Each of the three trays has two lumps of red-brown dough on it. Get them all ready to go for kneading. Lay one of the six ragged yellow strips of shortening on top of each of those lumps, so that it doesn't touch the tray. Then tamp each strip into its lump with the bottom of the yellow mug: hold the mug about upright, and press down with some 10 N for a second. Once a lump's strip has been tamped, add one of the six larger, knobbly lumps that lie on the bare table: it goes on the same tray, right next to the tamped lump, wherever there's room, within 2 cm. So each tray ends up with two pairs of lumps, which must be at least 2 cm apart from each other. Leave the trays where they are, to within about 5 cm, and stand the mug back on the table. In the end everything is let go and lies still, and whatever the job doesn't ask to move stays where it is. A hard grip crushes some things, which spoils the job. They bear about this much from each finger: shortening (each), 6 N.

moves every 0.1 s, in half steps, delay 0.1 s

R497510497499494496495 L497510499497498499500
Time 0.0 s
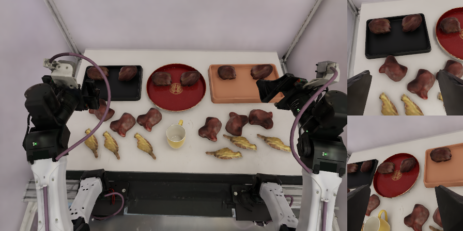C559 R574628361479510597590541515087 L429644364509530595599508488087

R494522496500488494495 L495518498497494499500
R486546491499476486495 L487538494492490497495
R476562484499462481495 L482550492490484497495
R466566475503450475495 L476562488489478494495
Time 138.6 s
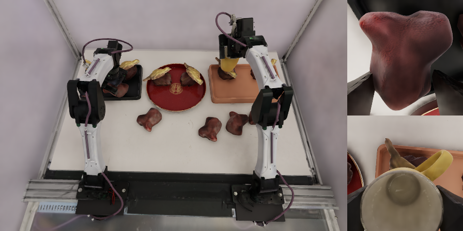C559 R566687449492570571600501510080 L434719419473594519539493592073

R487470501507496501490 L510468524501480502490
R486494497 L512472525501482504490
R485512495 L510472515501486502490
R487522494494496500490 L504466509501490504490
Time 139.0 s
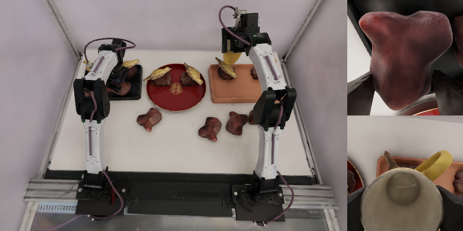C559 R567679450493564577600501509080 L436720423472595515531494595073

R487522494494496500490 L500468504501490504490
R491522495494498500490 L496470501501490504490
R494522496494498500490 L498474505503492503490
R499522496494500500490 L499478507503492503490
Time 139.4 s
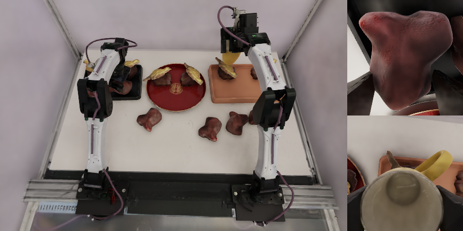C559 R565679450492564576599501510080 L437721424472595512527496596073

R500522496494500500490 L499476507503494503490
R501520497 L499470507504494505490
R501520497 L497464503506496504490
R501520497 L496460501506498504490
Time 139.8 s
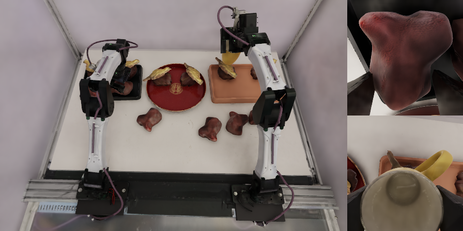C559 R565679450492564576599501510080 L438724425471595511525496597073

R501518497 L494458502506498504490
R502516499 L494458500504498505490
R500516500 L493458499504498505490
R501512502 L494462500
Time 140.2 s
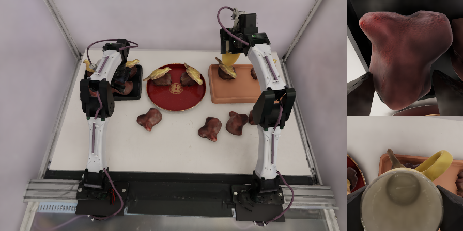C559 R565680450491565575599501510080 L438723426471595511524496597073

R501510502 L496474500
R501508502 L498478501
R501506502 L501480502
L501484504
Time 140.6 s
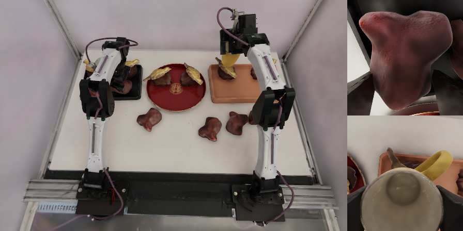C559 R565681450492566575599501510080 L437721425469594511524497597073

L501486504
L501488504
L500488504
L501488504
L501490502
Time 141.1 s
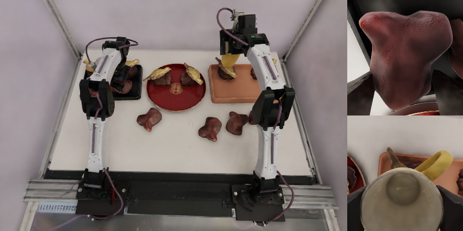C559 R565681450492566575599501510080 L437720425469594511524496597073

L501494502
hold
L500504500
L500506500
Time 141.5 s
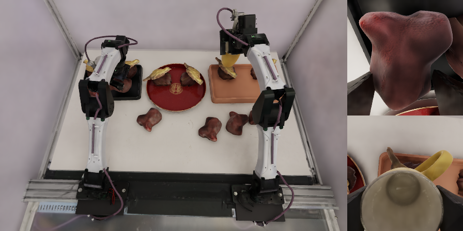C559 R565681450492566575599501510080 L437718425469594513524495597073

L500506500
L500506500
L500506500
L500506500
L500506500
L500506500
L500518504499502498490
L500530506
L500546506497504499490
L500562500
L499564498496504500490
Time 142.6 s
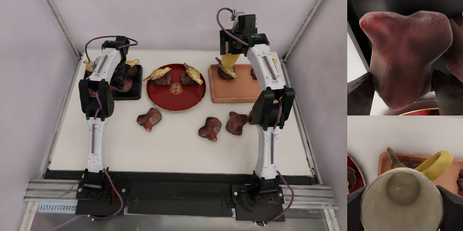C559 R565681450492566575599501510080 L437720427469594514524493597073

L499560498
L500542500
L501526504
L500518500
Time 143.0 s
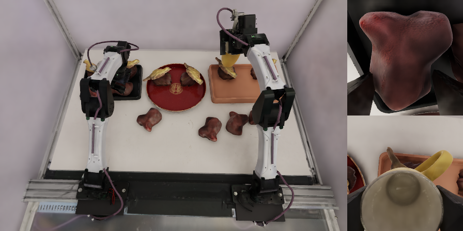C559 R565681450492566575599501510080 L437726427469594514524494597073

L499518496
L500518494494504500514
L499518492494504500508
L499518492494504500508
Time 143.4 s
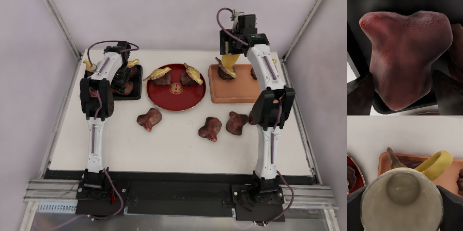C559 R565681450492566575599501510080 L437726427469594515524492597078

L499518492494502500500
L498502490494502500500
L498486490
L497460488
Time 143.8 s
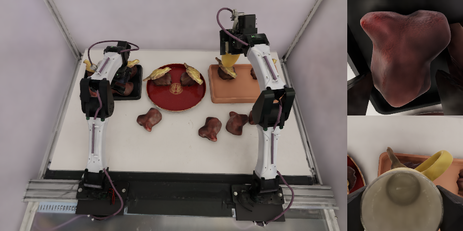C559 R565681450492566575599501510080 L437726427469594515525493596081

L498434490
L499430487496506500505
L500440483496512500505
L507462469492526501500
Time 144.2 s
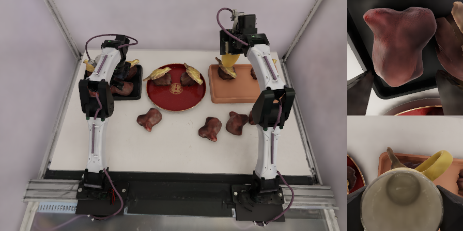C559 R565681450492566575599501510080 L437718428470594517527491596083

L516460465494538502500
L528454463499548503500
L539448469504554500500
L548454474508558499500
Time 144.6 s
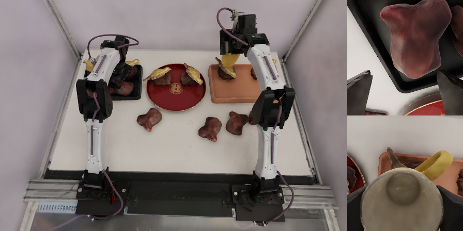C559 R565681450492566575599501510080 L438715421470594515542499591085

L549464478507560497500
R503512503 L549476478507560497500
R505524507 L550480480507560497500
R506538509 L550480480509560496500
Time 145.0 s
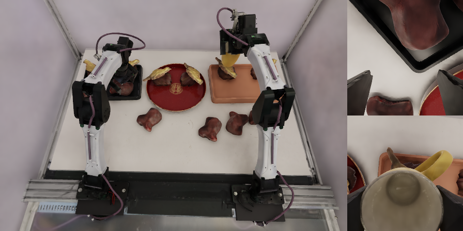C559 R565681450492566575599501510080 L443711416474594523563499578085

R506550509 L553478481509560496500
R505556507 L553478481509560496500
R502548506 L553480481509560494500
R501534508507500501490 L552484479509560494500
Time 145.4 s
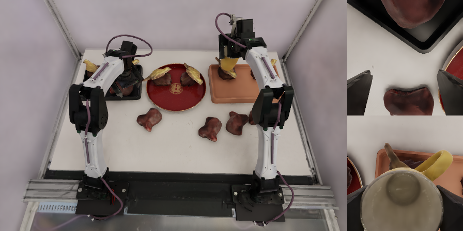C559 R565689450492568573599501510080 L449710409481594530584499555085

R501524508510500503490 L553486477509560494500
R500518506509500501490 L554486478509560494500
R500514506507500501490 L556484478509560494500
R503540490494500500490 L556486480509560494500
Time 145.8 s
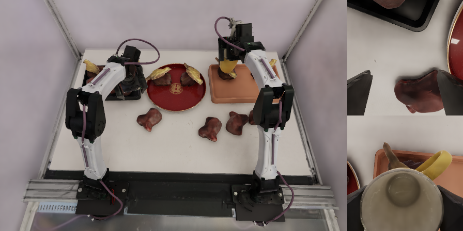C559 R565692450492567574599501510080 L454710403490594534595500530085

R506566472482500499490 L555488476509560494500
R505568470482500499490 L544490487507546495500
R506594457471500497490 L542490487507544495500
R507620443462500496490 L544490487506546493500
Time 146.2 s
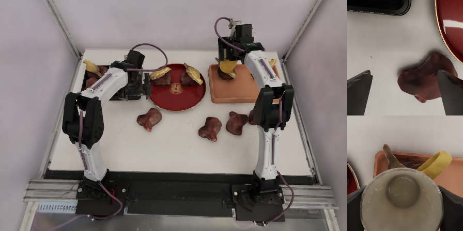C559 R565692451492566575599501510080 L459710398498593536600500506085

R507622443460500497490 L540492486506538493500
R509620442460500497490 L546492481506544493500
R509618442460500497490 L550490480508548493500
R507618443460500497490 L554494474506554493500
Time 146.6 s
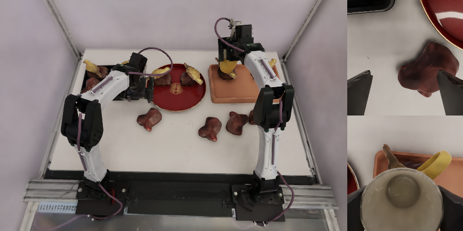C559 R565692451492566575599501510080 L462710394504593536599501487085

R507618443460500497490 L557496471506558493500
R507618443460500497490 L557498471506560493500
R507616443462500496490 L557500471506562493500
R507614443462500496490 L555504471506558493500
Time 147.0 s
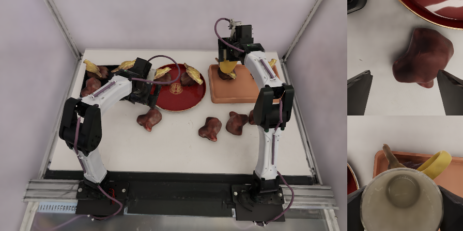C559 R565692450492566575599501510080 L467712389512594533593502462085

R507614443462500496490 L553506477505556491500
R509642432450500494490 L543504485505544491500
R509642432450500494490 L533498496504530490500
R509640432451500496490 L527492502504518490500
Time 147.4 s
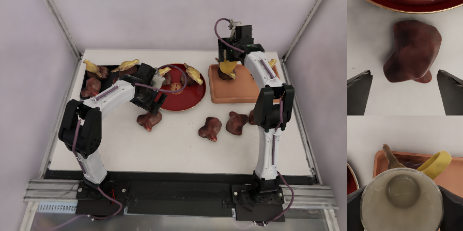C559 R565692450492565575599501510080 L471714384518594530581503442085

R509640432451500496490 L523490504504510490500
R509640432451500496490 L522490502504506490500
R509640432451500496490 L520490503503506490500
R509640432451500496490 L518492501503504490500
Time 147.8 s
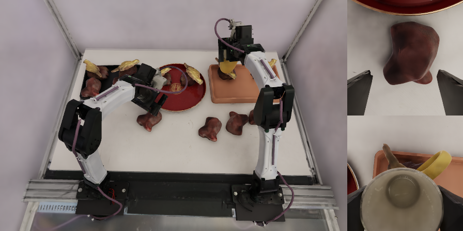C559 R565692450492565575599501510080 L472714385520593530579502439085

R509640432451500496490 L513494501501504493500
R509640432451500496490 L509496501
R509640432451500496490 L504498500
R509640432451500496490
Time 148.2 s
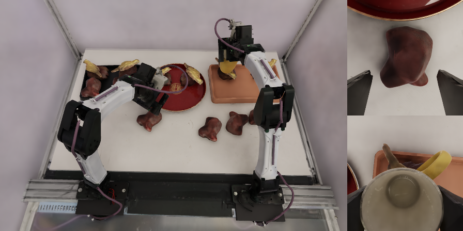C559 R565692450492565575599501510080 L474713385525592530578500437085

R509640432451500496490
R509640432451500496490
R507640432451500496490
R500500500500500500490 L500500500
hold
R499504498
R501508497
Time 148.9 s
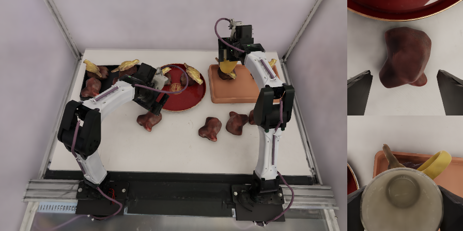C559 R565692450492565575599501510080 L475713385525592530577500437085

R501510497
R503510497
R501500497 L500516500
R500490496 L501532497500502500500
R501472493 L503560497501504502500
R501454491 L502588495
R501458491 L504574500
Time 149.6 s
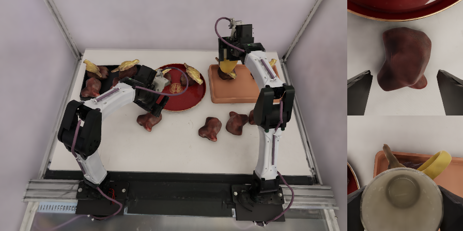C559 R565691450492566575599501510080 L475716384525592530577500436085

R501440493 L505570507
R502424495 L504562511
R513412501507504501490 L503564507
R526408505511508500490 L501568502
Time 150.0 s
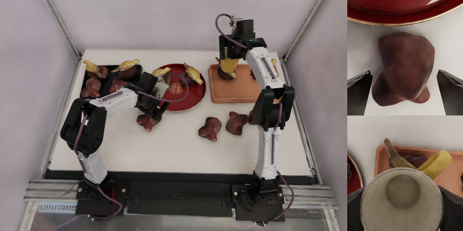C559 R565688448492569572599501510080 L475723384525592531577501436085

R554422506509512501490 L501548502
R578442506506516500490 L501532502
R595460507504518500490 L501520502
R601468505504520500490 L499520498
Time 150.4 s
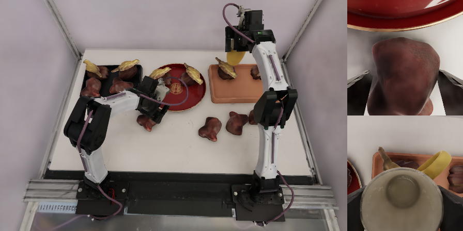C559 R573677449495567574600501506080 L475729384525592531577501436085

R569472505506514500490 L499522496
R561468508511512500490 L498522494494502502460
R565466511513510499490 L498520494494502502460
R548466513513508499490 L500516494496502500460
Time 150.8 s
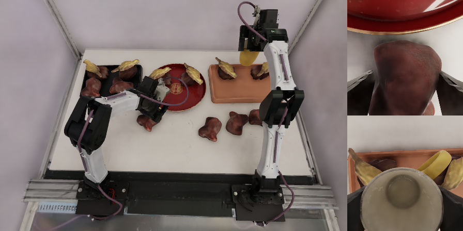C559 R586678449502569573600501497080 L475730385525591532576502436077

R562468514513510499490 L500516494496502500460
R578470516514512499490 L500514494496502500460
R561468517514508499490 L500514494496502500460
R567470516516510498490 L500496494
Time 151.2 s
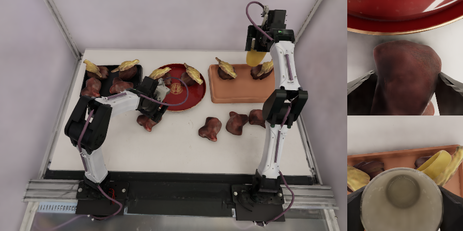C559 R597679448507569572599501490080 L475730385525592532576502435073

R570472519516510498490 L500476494
R554470522516506498490 L500474494
R557478524516506498490 L501446497496496500490
R566482525518508497490 L501418502496488500490
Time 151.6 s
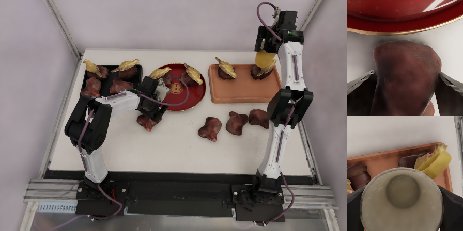C559 R607681448511569571599501483080 L475730385525592531576501435073

R562476527520508496490 L511406528497474499490
R561474527522508496490 L521400558504462499490
R543478526519504494490 L524414566507460497490
R525488525516502496490 L522436571504456500490
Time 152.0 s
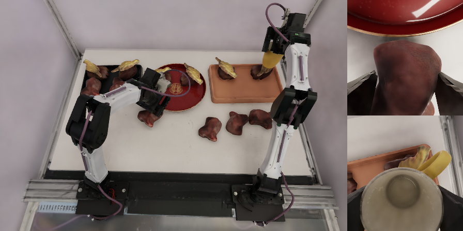C559 R617682448516568572597502477080 L478722389523593530581499441073

R515492522514500497490 L517450571503450501490
R507488523516500496490 L516452567503454503490
R506482521516500496490 L518452577507450501490
R504470520516498496490 L517450575509452501490
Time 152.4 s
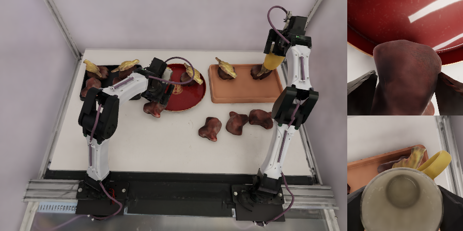C559 R619686448516568571597502476080 L482720399517593531590499456073

R506454519517498495490 L517450575509454501490
R506448521519498494490 L514454568509456501490
R504450520519498494490 L508456553507460501490
R504452520517498495490 L504456543509464501490
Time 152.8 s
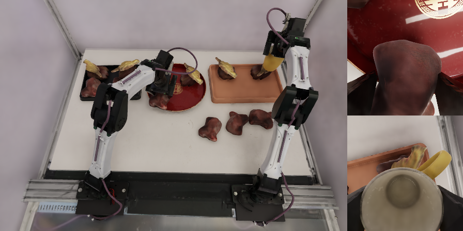C559 R620688449517568571597502476080 L487720409511593534596499472073

R501456514516498496490 L501456536510470503490
R500464506509500496490 L500454532510474503490
R501468502507500497490 L501450530512478502490
R499472498 L500452528512480502490
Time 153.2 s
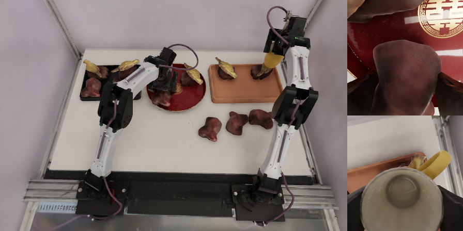C559 R620685451517565574597502476080 L488722413507594534598500481073

R501474497 L499454524512480502490
R501474497 L500456526512480502490
R501476497 L500458528513480501490
R501482497 L498456522513482501490
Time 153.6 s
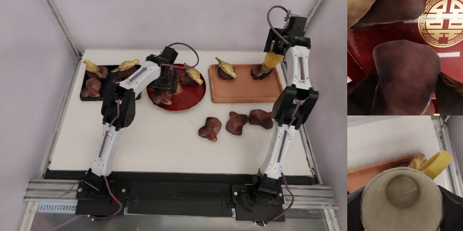C559 R620684451517564575597501477080 L489723416504594534599500486073

R501490497 L497452519513486501490
L496446517513488501490
R500508500 L496444517513490501490
R501510502 L497444519513490501490
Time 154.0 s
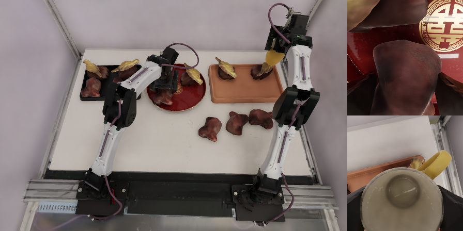C559 R620681451518562576597501477080 L489724416503594533599501489073

R501510502 L496446517513490501490
R501510502 L498450516513492499490
R500512500 L497466508508494499490
R500516500 L496474501
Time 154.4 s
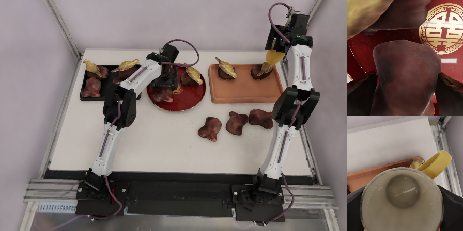C559 R620680451518561577597501477080 L489721418501593537600502492073

R500516500 L499474503
R500516500 L501474504
R500516500 L501474504
R500516500 L503476503
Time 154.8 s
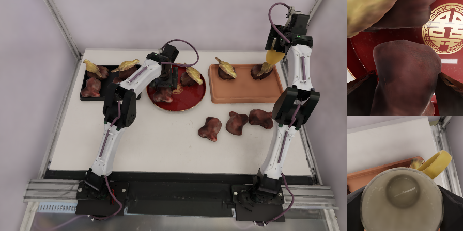C559 R620680451518561577597501477080 L488720418500593537600502494073

R500516500 L501482504
R500516500 L501490504
R500516500
R500514500 L501510502
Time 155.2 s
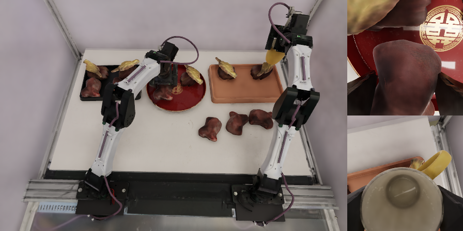C559 R620680451518561577597501477080 L489716418501592539600501494073

R500514500 L500510500
R500514500 L500510500
R500514500 L500510500
R499510498 L500510500
R499506498 L500510500
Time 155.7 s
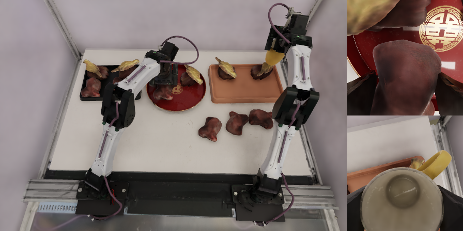C559 R620681451518562576597501477080 L489716418502592539600501494072

L500510500
L500510500
L500510500
L500510500
L500510500
L500510500
L499510498
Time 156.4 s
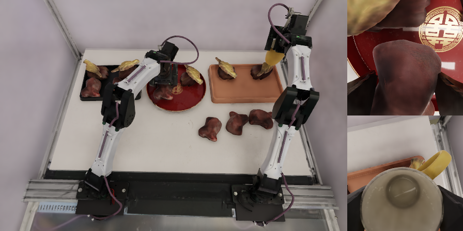C559 R620681451518562576597501477080 L489716418502592540600501494072

L499510498
L499510498
L501510497
R500496500 L499510498
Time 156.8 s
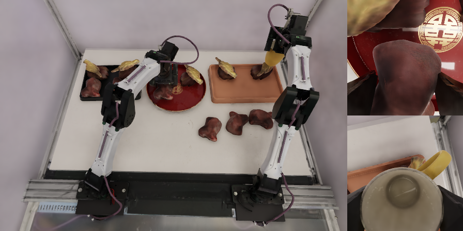C559 R620682451517563576597501477080 L489716419502592540600500494072

R500496500 L499510498
R500496500 L499508498
R500496500 L499504498
R500496500
R500496500
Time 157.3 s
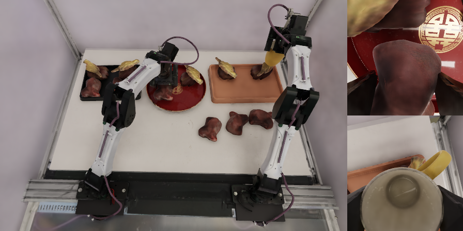C559 R620682451517563576597501477080 L489717418502592539600501494072

R500496500
R498510501498500501490 L496516501496498501490
R497522503496498501490 L493532503493498503490
R497536503 L491554504492498501490
R498550505493498503490 L495564504494498500490
R498558505494500502490 L496552506
R501548508 L497542508
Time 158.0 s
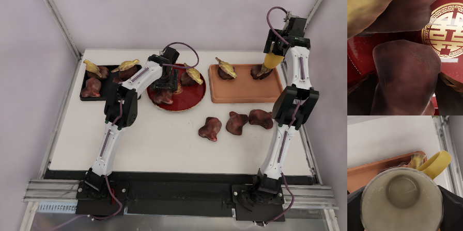C559 R620686451517565574597501476080 L489726417500594535600502493072

R501544508 L495526509
R499532509 L495514509
R499524509 L495510509
R499520509 L495510509
